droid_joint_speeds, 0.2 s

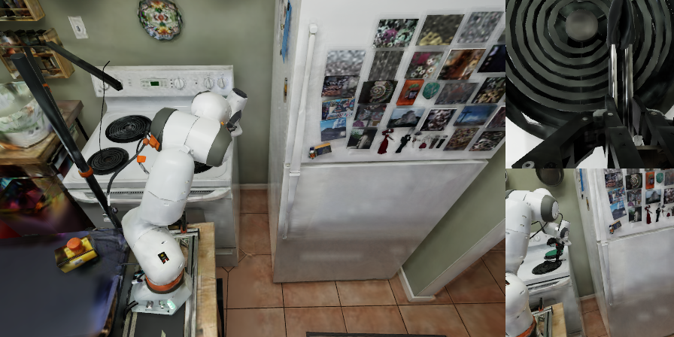R joints 33 27 37 -106 10 124 72, 165 599 31, -41 8 -91, 19 98 0, 20. Camera 242 -431 925, 8 69 -72, 99 -12 0

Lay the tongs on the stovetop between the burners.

[-0.01, -0.02, 0.00, -0.04, 0.02, 0.01, -0.02, 1.00]
